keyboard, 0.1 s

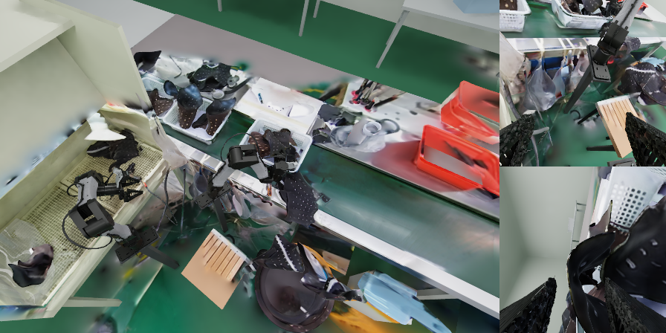R 192 1150 774, 24 10 97, 12 98 -13, 50. L -546 1064 507, 81 48 33, 51 -31 -80, 94. Camera 1315, 0 86 51, 100 0 0

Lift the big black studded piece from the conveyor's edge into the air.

R> a3 r1 s15 k1 e1 l1 x13
